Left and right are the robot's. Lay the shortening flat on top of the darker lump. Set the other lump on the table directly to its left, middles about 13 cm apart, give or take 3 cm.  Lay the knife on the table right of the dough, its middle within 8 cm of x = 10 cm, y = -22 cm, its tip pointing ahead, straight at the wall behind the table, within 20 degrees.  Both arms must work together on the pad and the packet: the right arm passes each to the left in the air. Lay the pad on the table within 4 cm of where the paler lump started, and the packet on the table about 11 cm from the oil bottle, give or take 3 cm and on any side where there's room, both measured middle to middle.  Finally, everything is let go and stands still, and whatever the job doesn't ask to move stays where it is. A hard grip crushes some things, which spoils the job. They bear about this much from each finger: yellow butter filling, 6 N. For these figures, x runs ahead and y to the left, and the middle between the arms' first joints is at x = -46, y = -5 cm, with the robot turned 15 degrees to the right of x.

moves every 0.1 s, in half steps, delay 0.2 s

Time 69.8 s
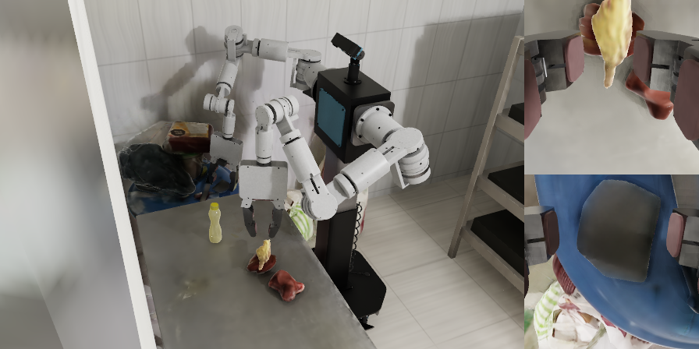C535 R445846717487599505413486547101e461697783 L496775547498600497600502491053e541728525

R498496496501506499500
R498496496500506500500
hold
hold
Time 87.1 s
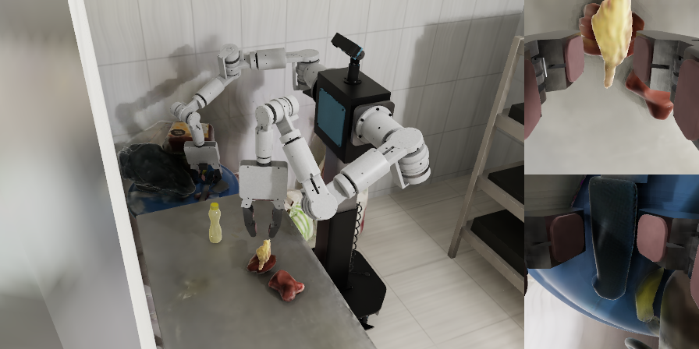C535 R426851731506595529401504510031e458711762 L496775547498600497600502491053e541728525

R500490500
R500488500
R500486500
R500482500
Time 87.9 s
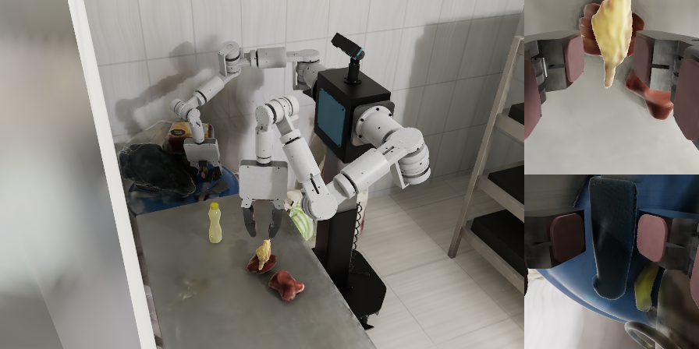C535 R426847731506595529401504510031e458709763 L496775547498600497600502491053e541728525

R504490496
R508482491
R511478488499502501500
R516476488
R524464482500504503500
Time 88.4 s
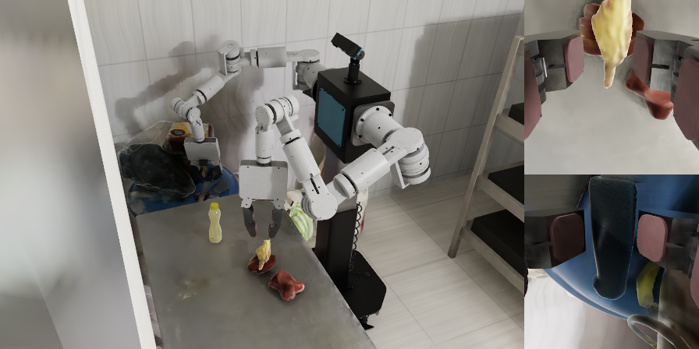C535 R428844730506596529401503510031e459707763 L496775547498600497600502491053e541728525

R530454476500508503500
R530450473499508501500
R530452473497506503500
R530450470497506503500
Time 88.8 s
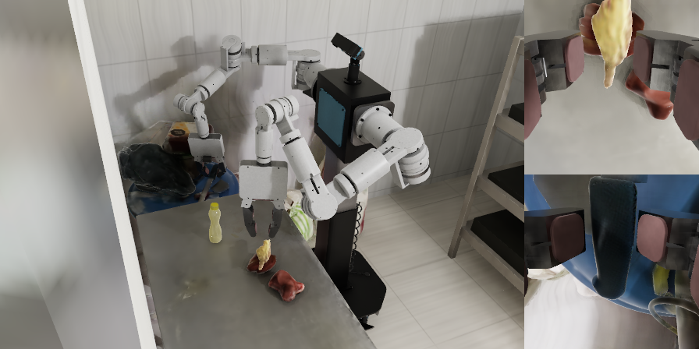C535 R434835726506596528401502516031e459701764 L496775547498600497600502491053e541728525

R530448470499508501500
R529444464499516501500
R530440460499522501500
R527438457500524500500
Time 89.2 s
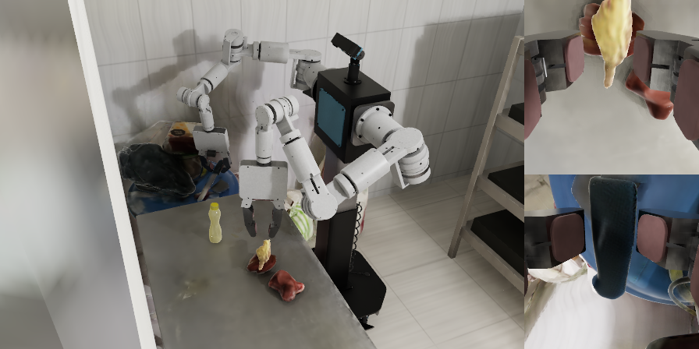C535 R441824719507596527403500525031e460695763 L496775547498600497600502491053e541728525

R526436456500524500500
R526438453500524500500
R526438453500526500500
R526438453500526500500
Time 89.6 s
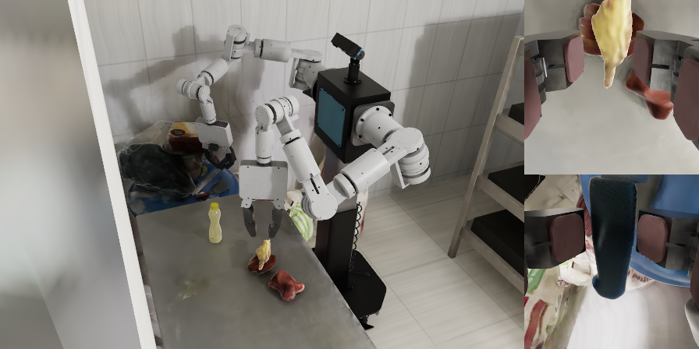C535 R447811710512596525410500543031e462689758 L496775547498600497600502491053e541728525

R524436455500524500500
R513464474499512501500
R502492491
hold
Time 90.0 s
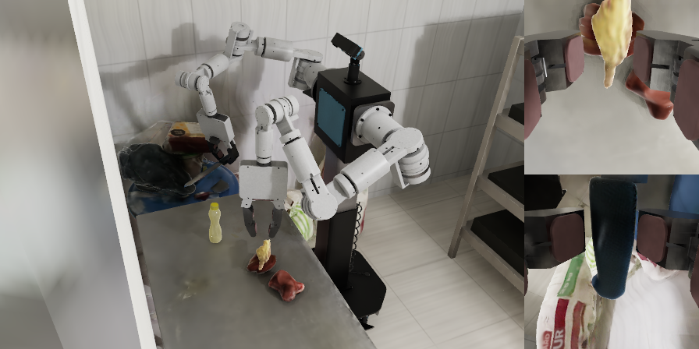C535 R452799701515596522418499558031e463686753 L496775547498600497600502491053e541728525

hold
hold
R500500482500504500500e502504486
R505504435497516503500e507510450
R515512379496528507500e516516410
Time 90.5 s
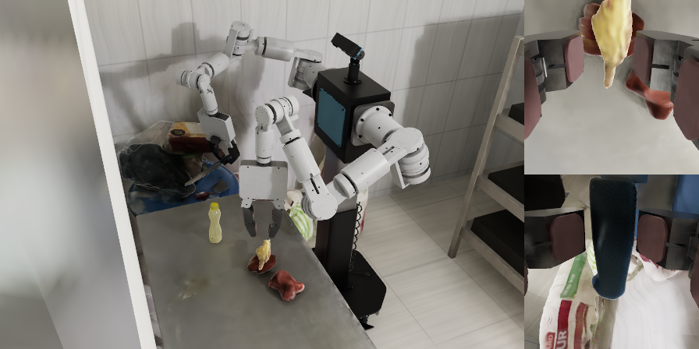C535 R452799701515596522419499558031e465686748 L496775547498600497600502491053e541728525

R534516337496536507500e530524377
R554518314495542506500e545530363
R575522315495542503500e558532367
R583520335494538500500e562530383
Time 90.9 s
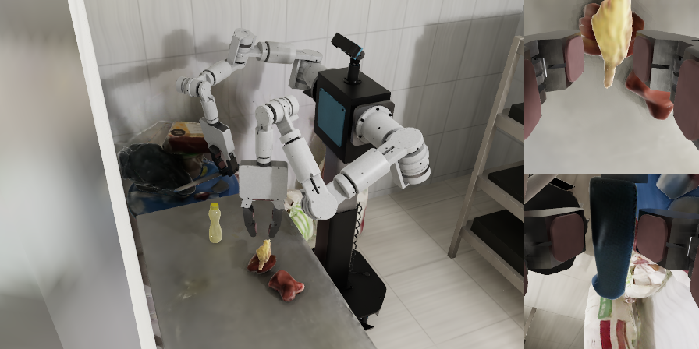C535 R457801669514598515439497579031e470689729 L496775547498600497600502491053e541728525

R577516373494530500500e555524412
R552510423497518500500e537516447
R520502472e517508475
R505500494
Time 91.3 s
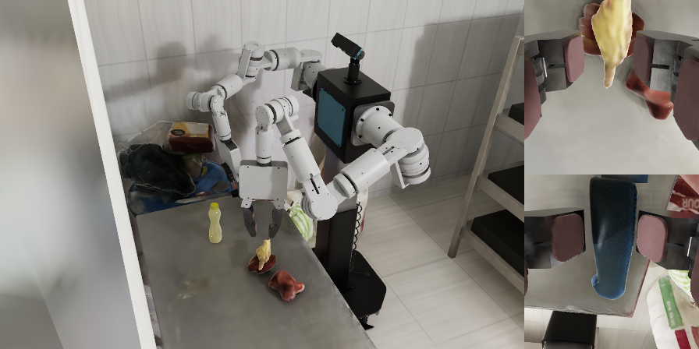C535 R473805641516598507458500591031e480694711 L496775547498600497600502491053e541728525

hold
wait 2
R500514500e499508499
R500540500e494520500
R500544500e493522502
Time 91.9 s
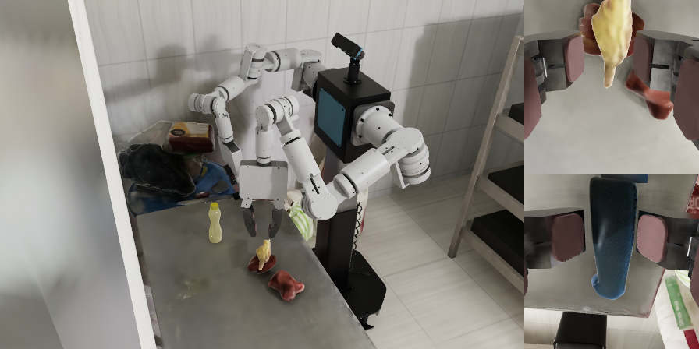C535 R473806640516598507459500591031e481696708 L496775547498600497600502491053e541728525

R501522501e497512500
R501504501
hold
hold
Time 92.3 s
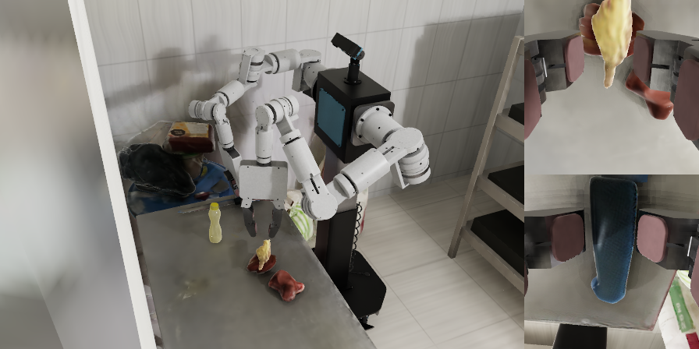C535 R473811640517598507459500591031e480698708 L496775547498600497600502491053e541728525

hold
hold
R500500500500500500512
R500498500500500500512
R500496500500500500511
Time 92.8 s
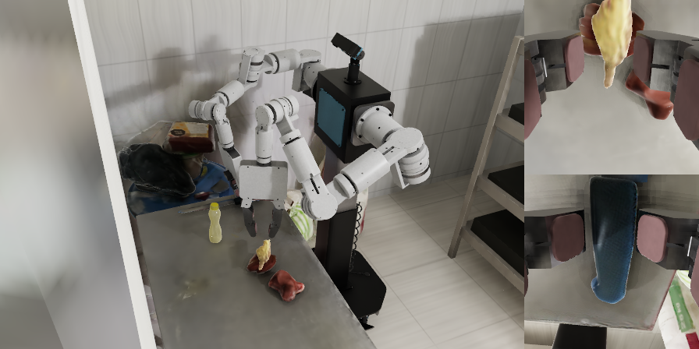C535 R473811640517598507459500591038e480698709 L496775547498600497600502491053e541728525

R500494500500500500515
R500494500500500500514
R500494500500500500513
R500486500500500500509
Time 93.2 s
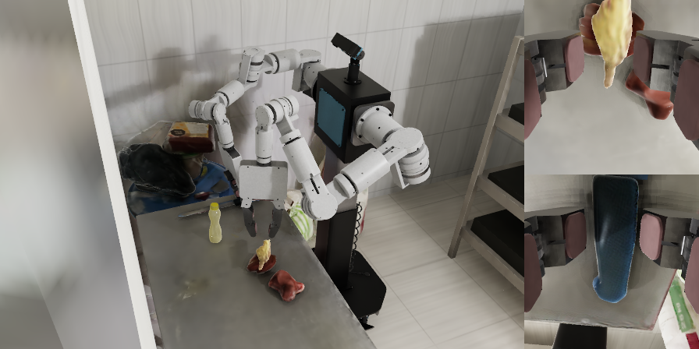C535 R473811640517598507459500591058e480698709 L496775547498600497600502491053e541728525

R501480499500500500507
R499464499500500500510
R500452500500500500509e504488498
R491440522500500500516e483478528
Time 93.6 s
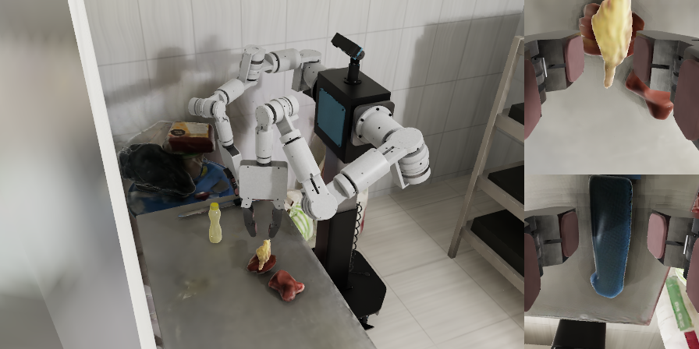C535 R472806641517598508460500592074e480696710 L496775547498600497600502491053e541728525

R488432543499500499514
R484456536499500501516
R487482523499500501512
R494492516
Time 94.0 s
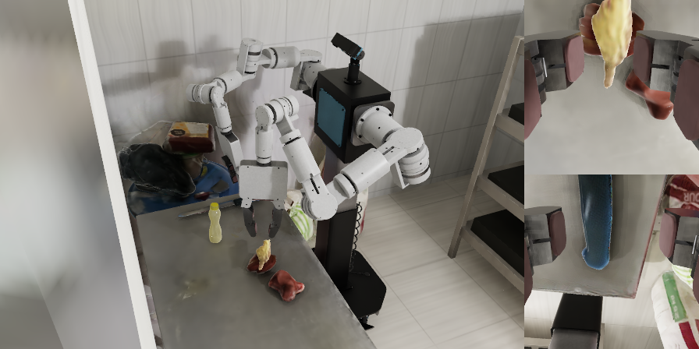C535 R470794648516598508459500591099e477691715 L496775547498600497600502491053e541728525

R495492514
R495494512
R496494510
R496494510
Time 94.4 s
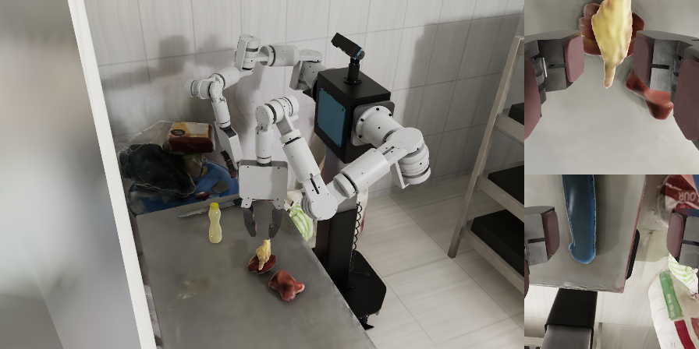C535 R470793650516598507459500591101e475689719 L496775547498600497600502491053e541728525

R496496510
R496496507
R496496507
R497496506
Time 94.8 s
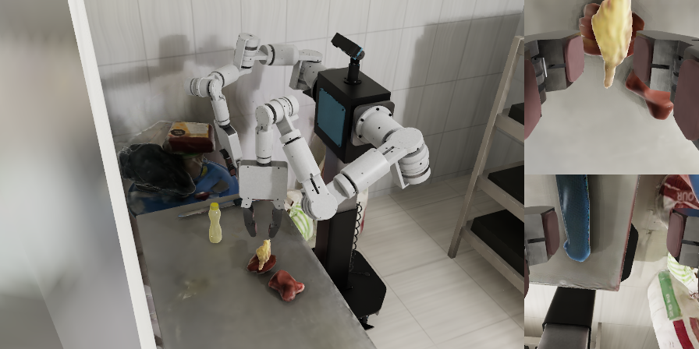C535 R469792652516598507459500591101e474689721 L496775547498600497600502491053e541728525

R497496506e496508502
R499496504e496510502
R500496503
R499498504
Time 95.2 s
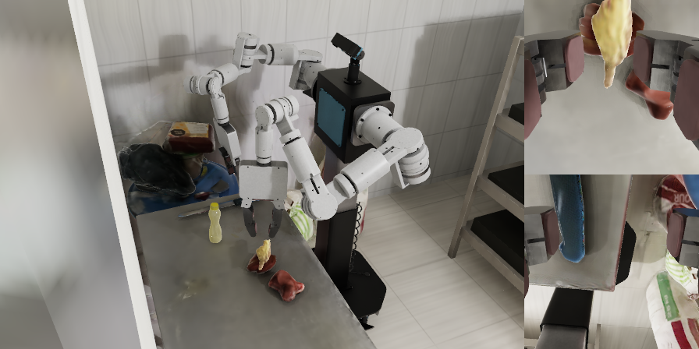C535 R468791653516599507459500591101e473689723 L496775547498600497600502491053e541728525

R499498504
R499498504
R499498504
R499498504
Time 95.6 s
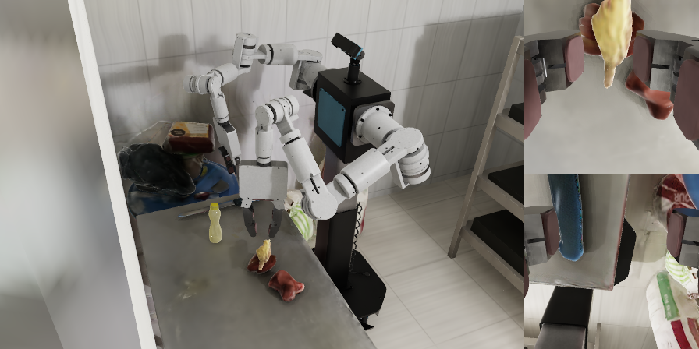C535 R467791654516598507459500591101e472689724 L496775547498600497600502491053e541728525

R499498504
R499498504
R499498504
R499498504
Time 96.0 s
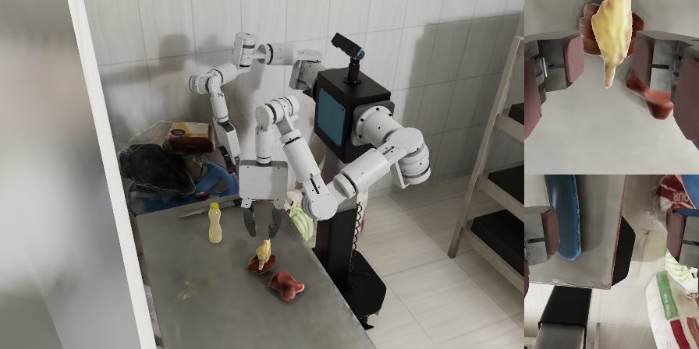C535 R467791655516598507459500591101e472689724 L496775547498600497600502491053e541728525

R499496504
R499498501
hold
hold
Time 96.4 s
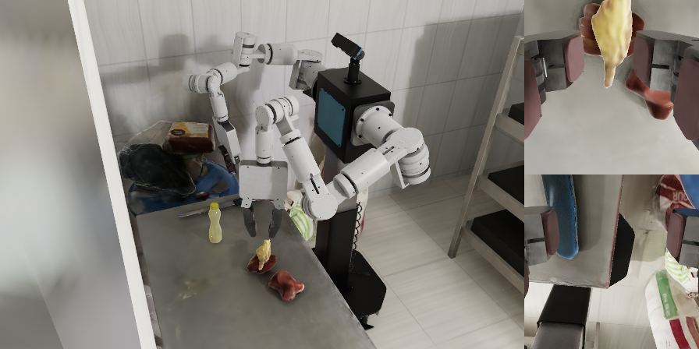C535 R467791656516598507459500591101e471689726 L496775547498600497600502491053e541728525

hold
R488510511500496500500e496504504
R457540539500486503500e480514531
R422576581499476507500e463528569
R405608621500468508500e452540602
R408628654503460505500e454548620
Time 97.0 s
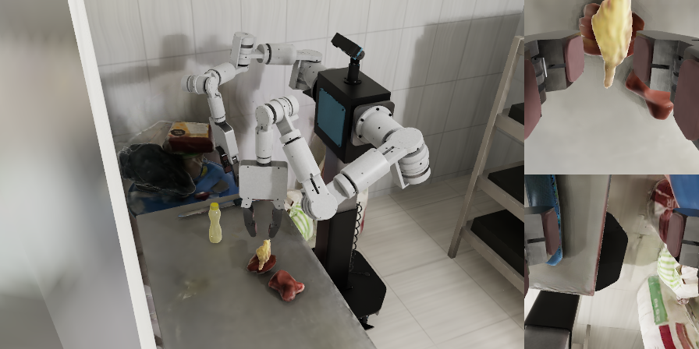C535 R458798664513599508450500586101e468692734 L496775547498600497600502491053e541728525

R429638672506454503500e462552630
R456634675506456500500e475550630
R483618662504460496500e487544623
R499590633504468496500e495532598
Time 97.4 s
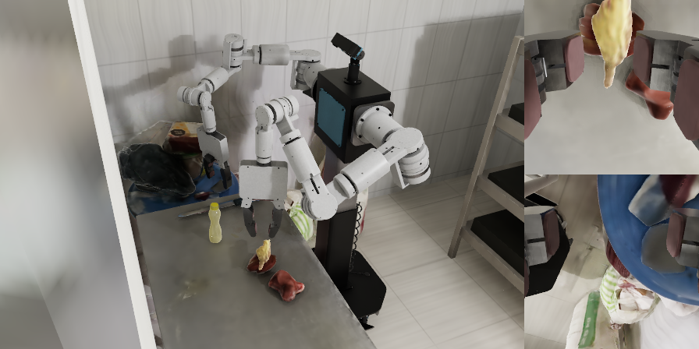C535 R442830702506599514421496561101e460702759 L496775547498600497600502491053e541728525

R509554580503482497500e500518559
R507520531e501508523
R500504506
hold
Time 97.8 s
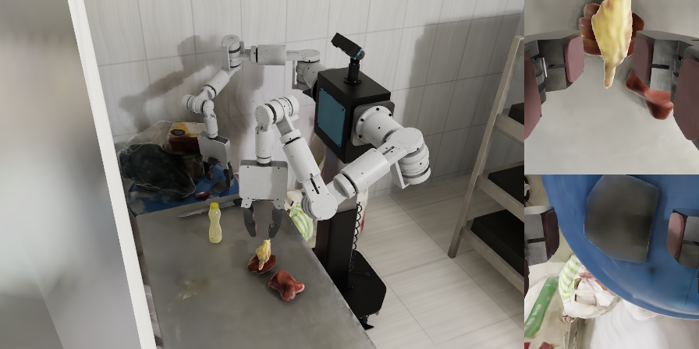C535 R442840717506598517414496551101e459707772 L496775547498600497600502491053e541728525

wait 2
R499516504499502501500e501506511
R494548516495504503500e502520528
R494554519495502503500e502522534
R498526514e501512517
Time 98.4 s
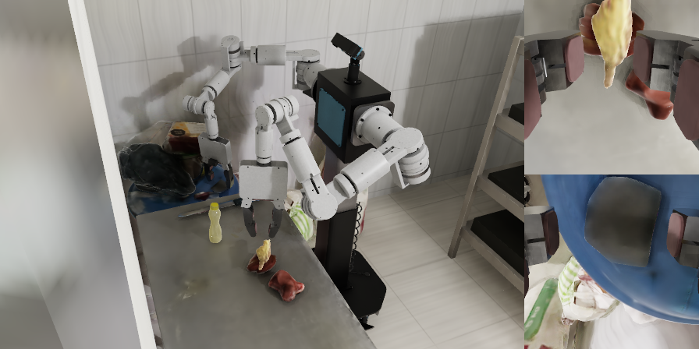C535 R441844716504599514414496551101e459708774 L496775547498600497600502491053e541728525

R502506504
hold
hold
hold
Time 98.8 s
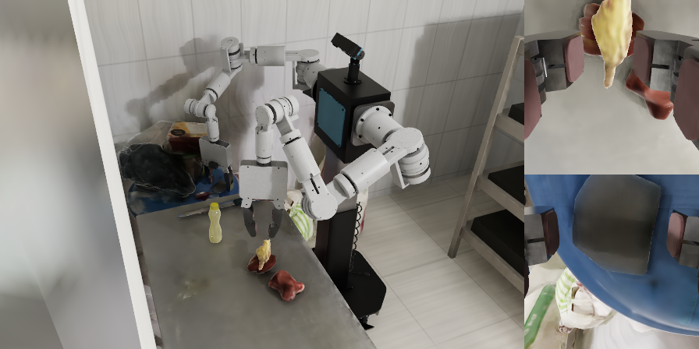C535 R441848719504599514414496551101e459710777 L496775547498600497600502491053e541728525

hold
R500502500
R500504500
R500504500
R500504500
R500504500
R500504500
R500504500
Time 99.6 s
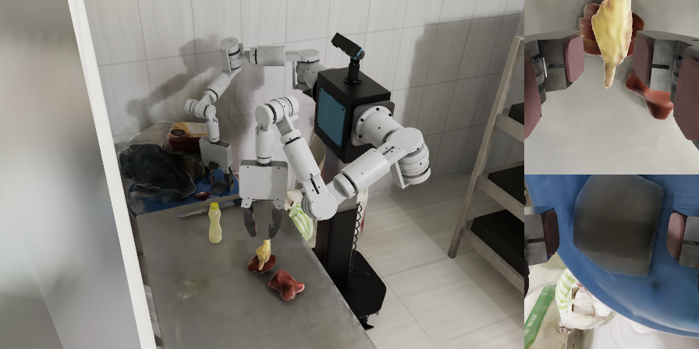C535 R442849719504599514414496551101e459711777 L496775547498600497600502491053e541728525

R500504500
R500504500
R500504500
R500504500
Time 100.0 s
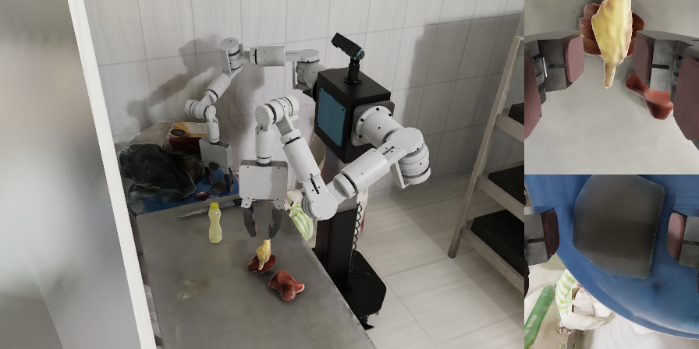C535 R442850719504599514414496552101e459711777 L496775547498600497600502491053e541728525

R500506500
R500506500
hold
R500504500
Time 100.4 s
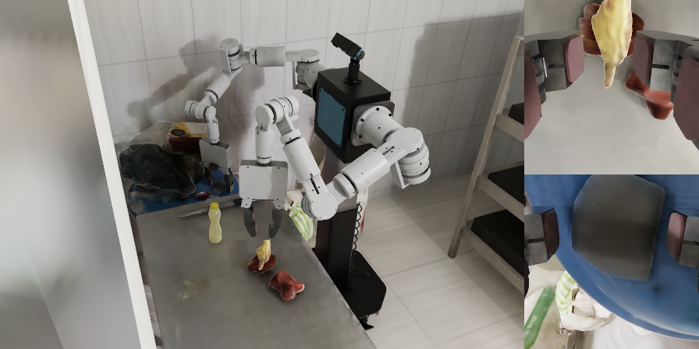C535 R442850719504599514414496552101e459712777 L496775547498600497600502491053e541728525

R500504500
R500504500
R500504500
R500504500
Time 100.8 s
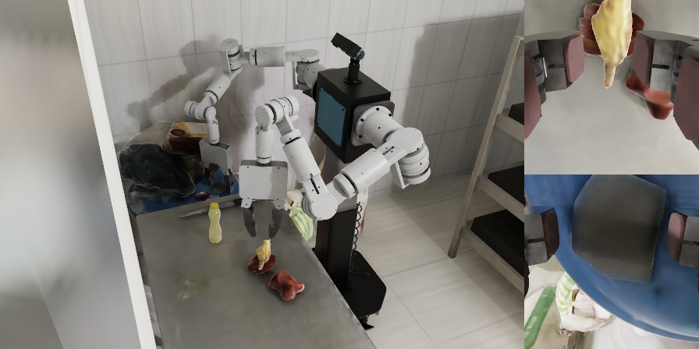C535 R441851719504599514415496552101e459712777 L496775547498600497600502491053e541728525

hold
hold
hold
R500498500
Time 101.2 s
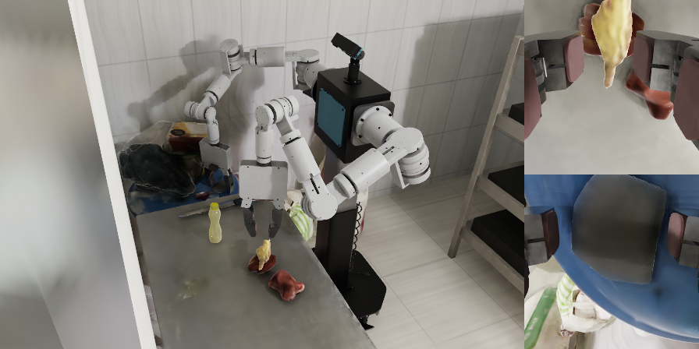C535 R442851719504599513415496552101e459712776 L496775547498600497600502491053e541728525

R500496500
R501496501
hold
R507498495
R515498489
R515504489502496507500
R512508492502492515500
R514510494502488518500
R517510493504488520500
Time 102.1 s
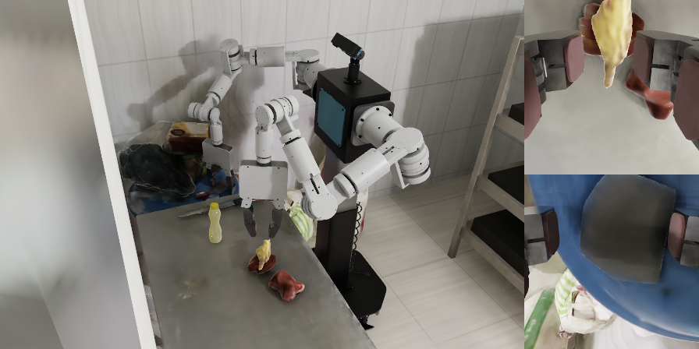C535 R444852717498599515414491551101e459711775 L496775547498600497600502491053e541728525

R517510493504488520500
R517510493504488517500
R515508495502488515500
R517508493502488513500
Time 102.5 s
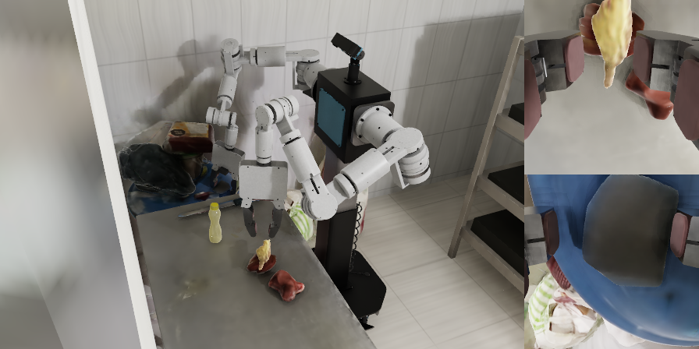C535 R447854716482597516413476544101e459709770 L496775547498600497600502491053e541728525

R512506495502492507500
R508506497500494508500
R508506497501494514500
R510506495501492514500
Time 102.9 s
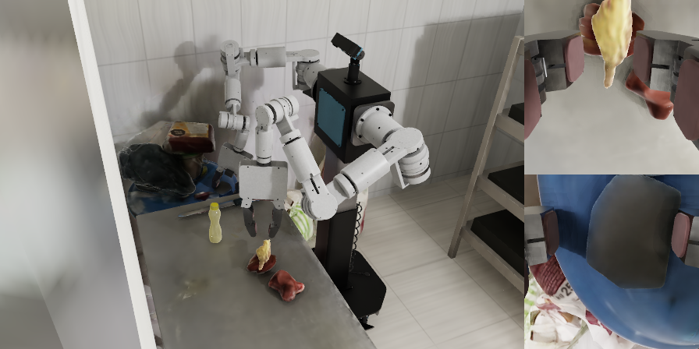C535 R449855715473595516413469538101e458709764 L496775547498600497600502491053e541728525

R510506495501492511500
R510506498502492510500
R510506498502494510500
R510504498500494508500
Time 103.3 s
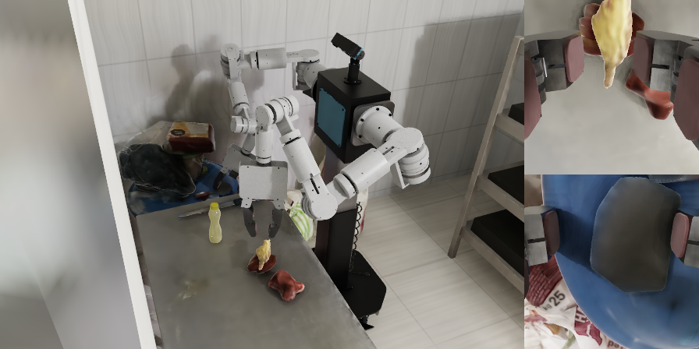C535 R451856713463592514414460533101e459710759 L496775547498600497600502491053e541728525

R500500500500500500500
R500500500500500500500
R468488506499504507500
R486494504
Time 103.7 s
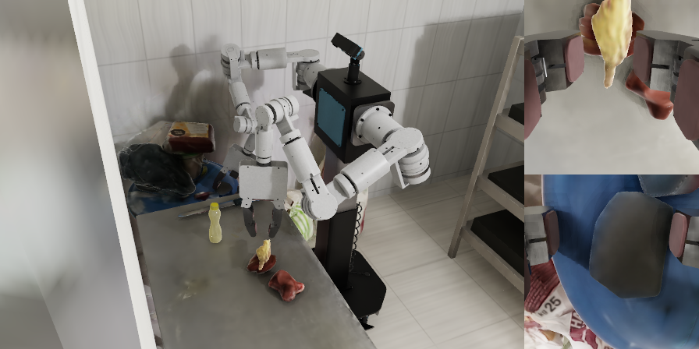C535 R448854711460591512416458535101e459709758 L496775547498600497600502491053e541728525

hold
hold
hold
R502502504500500497500e499498507
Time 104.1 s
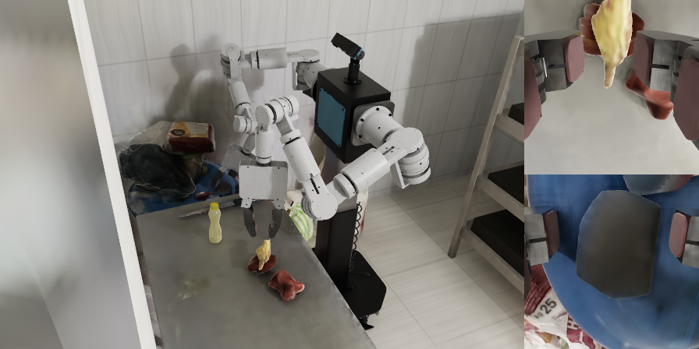C535 R447853712459590513417457535101e459709759 L496775547498600497600502491053e541728525

R505504515502500489500e499494528
R505502521502500480500e499488552
R504498520497502476500e501484568
R498492509493502478500e504486571
R493490502490502481500e505488563
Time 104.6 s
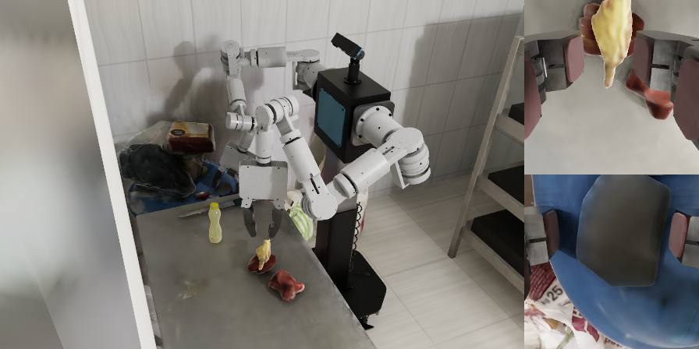C535 R449854716472595514411469534101e459707767 L496775547498600497600502491053e541728525

R493492496492502488500e504492541
R494494500e501498514
hold
hold
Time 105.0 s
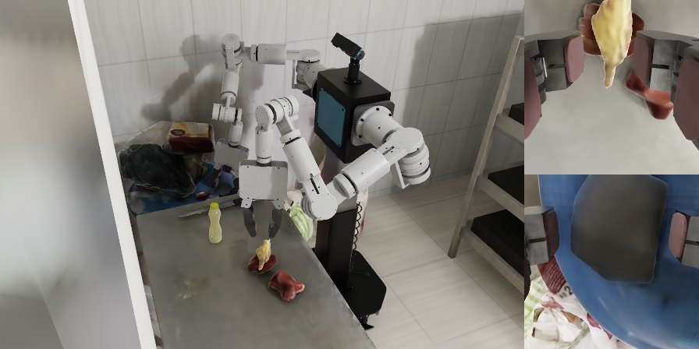C535 R447853717481598510409479536101e459705777 L496775547498600497600502491053e541728525

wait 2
R500502497
R500504500
hold
R500504500
R500504500
R501504501
R500504500
R500504500
R500504500
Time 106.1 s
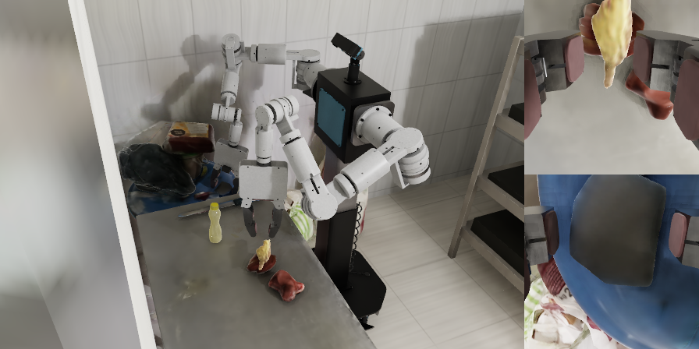C535 R447853716481598509409479536101e459705777 L496775547498600497600502491053e541728525

hold
R500504500
R500504500
R501504501
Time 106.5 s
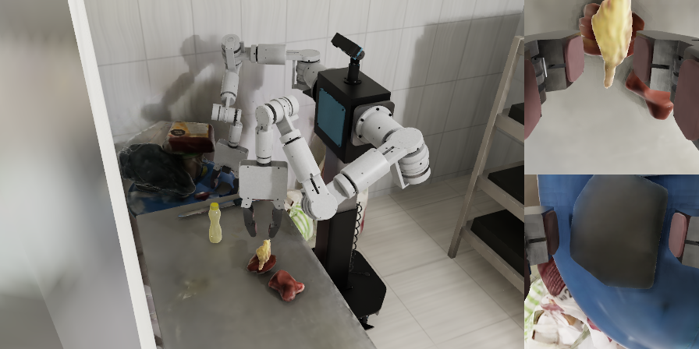C535 R447854716481598509409479536101e459706777 L496775547498600497600502491053e541728525

R500504500
R500504500
R500504500
R500504500
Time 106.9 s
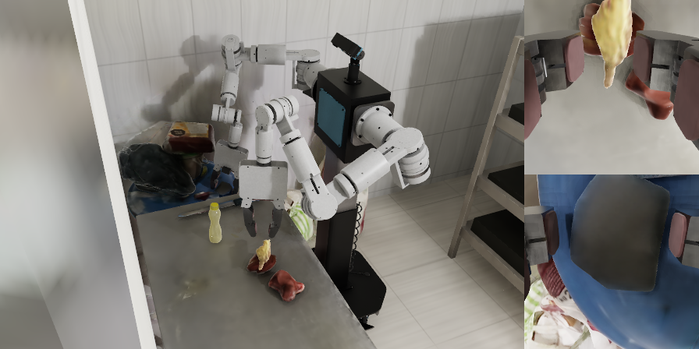C535 R447854715481598509409480536101e459706777 L496775547498600497600502491053e541728525

R500500500
R500500500
R500500500
R501496501
R501496501
hold
R501498499
R503498500501498501500
R506500500
R508500497500498503500
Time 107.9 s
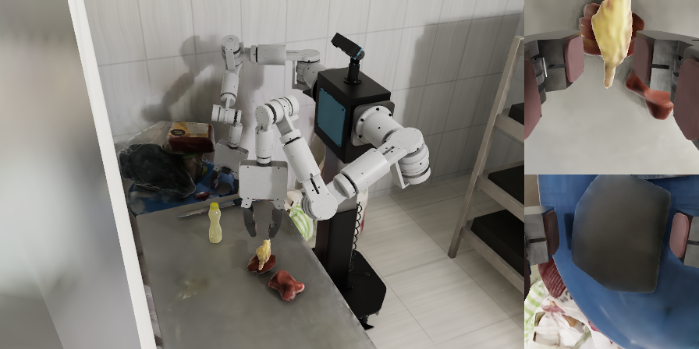C535 R447854715481598508409479536101e459706776 L496775547498600497600502491053e541728525

R508500497
R506500500500498500500
R503500500500496500500
R504502498
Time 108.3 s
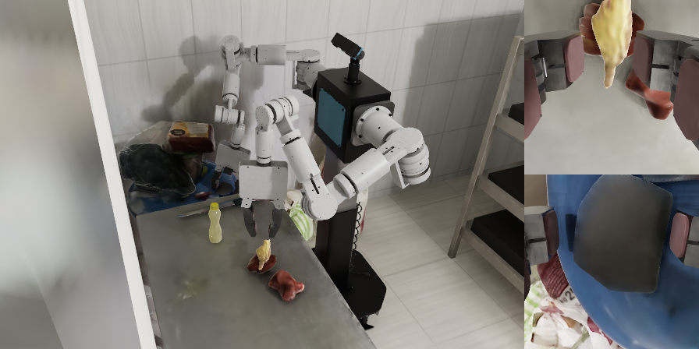C535 R449854714480598508409478535101e459706775 L496775547498600497600502491053e541728525

R507502498
R506500500501498501500
hold
R504500498
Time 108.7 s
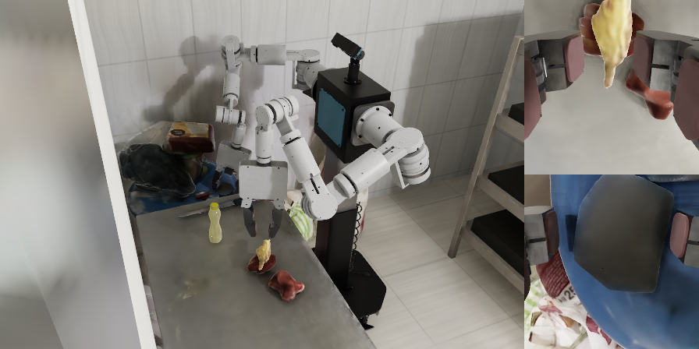C535 R450854714479597508408478533101e459706775 L496775547498600497600502491053e541728525

R506500500
R504500498500498500500
R504502498
R504502498500498503500
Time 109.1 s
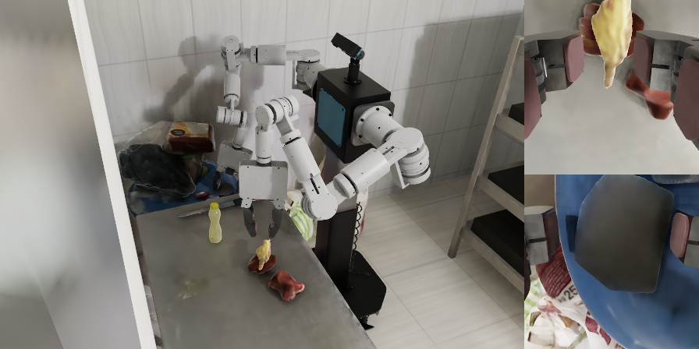C535 R450854714479597508408477532101e459706774 L496775547498600497600502491053e541728525

R504500498
R506500500
R506500500
R504500498500498500500
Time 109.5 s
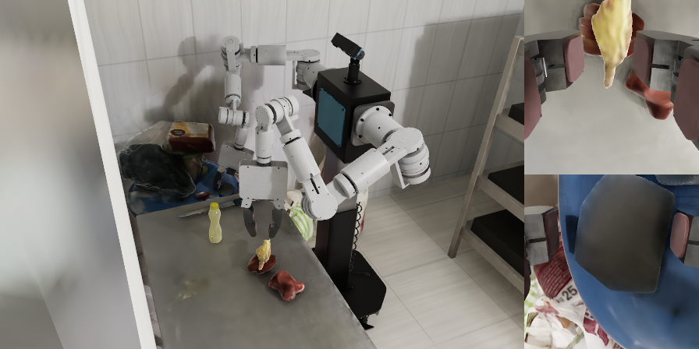C535 R451855713478597508408476531101e459706773 L496775547498600497600502491053e541728525

hold
hold
hold
hold
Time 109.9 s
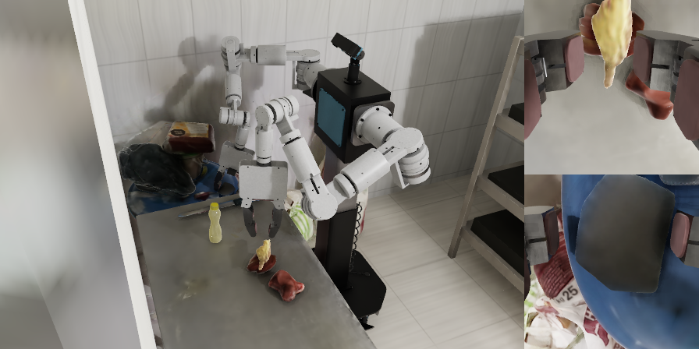C535 R452855713478597508408476530101e459706772 L496775547498600497600502491053e541728525

R501502501503500505500
R501504501505498512500
R501504499503496511500
R501504499505498512500
R506502500505498515500
